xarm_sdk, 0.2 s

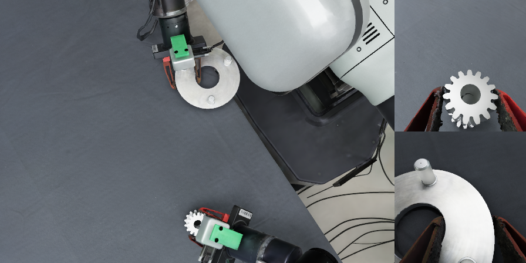R 162 -111 15, 29 74 -61, 93 -37 0, 44. L 302 155 106, 46 -67 -59, -83 -56 -1, 42. Camera 290 127 1012, -9 -13 -99, -83 55 0
right.set_servo_cartesian([161.8, -111.1, 15.3, 179.9, -52.5, 68.6])
right.set_gripper_position(408)
left.set_servo_cartesian([301.8, 155.3, 105.9, -179.5, -53.9, -56.2])
left.set_gripper_position(390)

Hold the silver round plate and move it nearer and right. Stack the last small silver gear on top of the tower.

right.set_servo_cartesian([161.7, -112.8, 7.8, 179.6, -51.8, 68.7])
right.set_gripper_position(272)
left.set_servo_cartesian([302.4, 153.2, 100.1, -179.7, -54.2, -56.5])
left.set_gripper_position(261)
